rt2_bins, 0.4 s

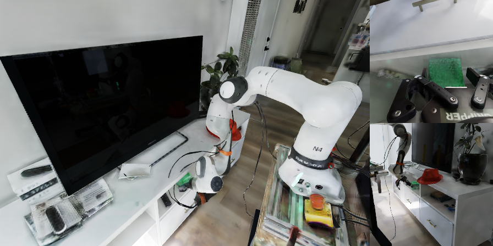R 499 28 -176, 64 -27 -71, 39 92 0, 87. Camera 148 678 744, 42 -73 -54, -86 -51 3

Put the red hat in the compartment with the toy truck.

0 125 129 130 128 128 128 1
